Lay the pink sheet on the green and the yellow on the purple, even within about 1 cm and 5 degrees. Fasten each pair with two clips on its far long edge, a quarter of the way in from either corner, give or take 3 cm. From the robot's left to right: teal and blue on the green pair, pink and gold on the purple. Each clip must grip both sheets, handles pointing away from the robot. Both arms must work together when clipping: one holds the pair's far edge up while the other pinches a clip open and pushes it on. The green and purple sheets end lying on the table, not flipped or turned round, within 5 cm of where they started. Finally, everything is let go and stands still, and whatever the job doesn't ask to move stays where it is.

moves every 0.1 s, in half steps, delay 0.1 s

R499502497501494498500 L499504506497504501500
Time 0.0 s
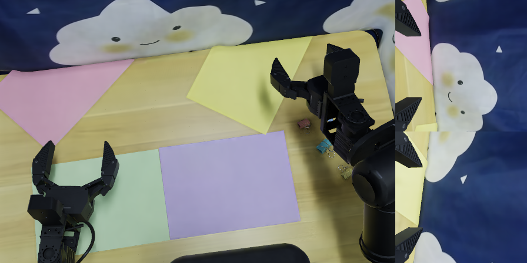C578 R552718345475555580596501529108e589716227 L440726300500527596600498500108e444701152

R497504497499490497500 L500508511492508503500
R500512491498480495495 L497514523486516507485e421504530
R500516489499472493495e600462496 L497518531483524508485e402508548
R508520488499468488491e615448497 L492520538480526511476
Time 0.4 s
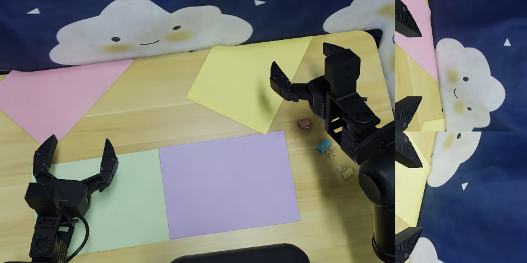C578 R550718343467554577592500540106e597713227 L440729303508535593600500491103e435702157

R508524486499466488493 L491524540478526510482
R506524487499464488491 L491518544480528511478
R506526485497466488494 L489522543478526510485
R505524485499466488492 L491522544478526510479
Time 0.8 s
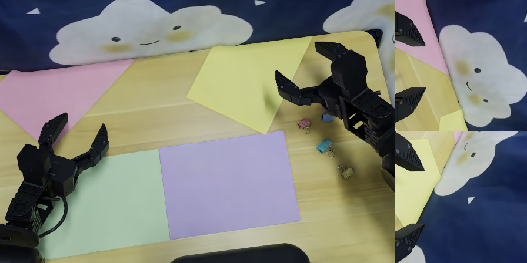C578 R549721341451557566578494562096e617702228 L440735310524551583596503471076e417703172

R500524485499464488494 L494524543478528510485
R503528484497464488492 L494524543478528510478
R504524486499466488494 L492526542477528512485
R504524486499466488492 L494524539478526510478
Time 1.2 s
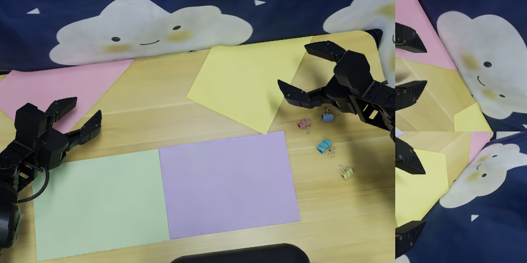C578 R548725338440561551558489581088e628690231 L439741318535566566587503451053e402699193

R502524486498464490494 L494524539481524509485
R503522488498464490492 L495518531486518507487
R502520490499466488494 L496512520489512506494
R502518490500466489492 L499508508494506504500
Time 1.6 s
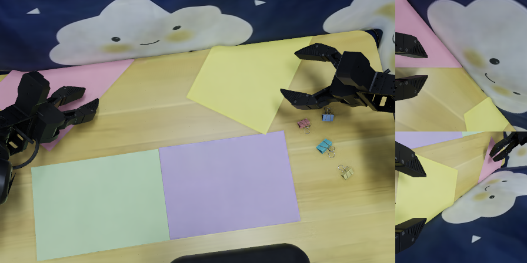C578 R548729334432566533534487593079e633682236 L438745324541575551578500438034e396693210

R500516491500464491494 L498502504
R501518492500466491492
R501516494500466491494
R500516491500466491492
